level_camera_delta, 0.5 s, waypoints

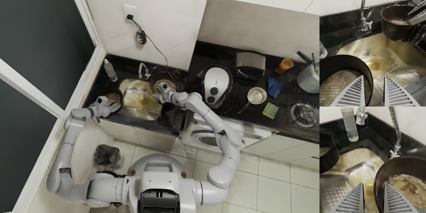R -17 1164 613, -49 70 53, 74 1 67, 39. L -281 1173 520, 44 71 54, 78 0 -63, 39. Camera 1289, 1 92 40, 100 -1 0

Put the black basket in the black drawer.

R490555517501503500501 L510562519501501500502
